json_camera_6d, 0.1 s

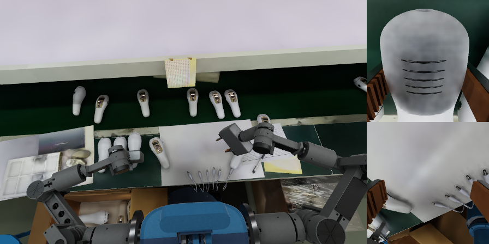R 193 113 1004, -37 31 88, 62 78 -1, 63. L -263 204 1081, 1 33 95, -100 6 -1, 47. Camera 1124, -2 -46 -89
{"right": {"position": [0.193, 0.113, 1.004], "rotation": [0.690, -0.543, 0.479, 0.624, 0.782, -0.011], "gripper": 0.063}, "left": {"position": [-0.263, 0.204, 1.081], "rotation": [0.065, 0.943, -0.326, -0.998, 0.064, -0.012], "gripper": 0.047}}

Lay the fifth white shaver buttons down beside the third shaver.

{"right": {"position": [0.216, 0.132, 1.031], "rotation": [0.676, -0.622, 0.394, 0.698, 0.713, -0.072], "gripper": 0.062}, "left": {"position": [-0.262, 0.201, 1.079], "rotation": [0.068, 0.945, -0.320, -0.998, 0.068, -0.012], "gripper": 0.002}}
